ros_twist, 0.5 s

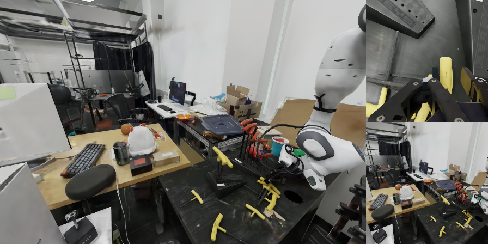R 451 -152 54, 63 4 -78, 17 -98 8, 35. Camera 329 530 569, 71 -61 -36, -65 -76 1

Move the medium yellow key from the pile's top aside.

twist: {linear: {x: 0.000, y: 0.000, z: -0.001}, angular: {x: 0.00, y: 0.00, z: 0.00}}
gripper: {position: 0.035}
